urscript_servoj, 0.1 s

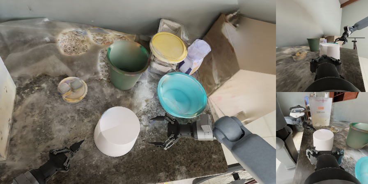R joints -130 0 74 99 54 10 -53, 375 -272 119, 22 79 -57, 96 -27 0, 98. L joints 88 -65 -16 -119 -11 1 26, 360 -14 93, 63 -77 -13, -77 -63 -1, 0. Camera 144 0 857, 47 -29 -84, -14 -96 25
servoj([-2.2765, 0.0069, 1.2841, 1.7352, 0.9403, 0.1810, -0.9290]) # right
rq_move(12) # right
servoj([1.5282, -1.1312, -0.2736, -2.0713, -0.1873, 0.0131, 0.4621]) # left
rq_move(255) # left

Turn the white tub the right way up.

servoj([-2.2806, 0.0070, 1.2799, 1.7355, 0.9383, 0.1865, -0.9310]) # right
rq_move(9) # right
rq_move(254) # left
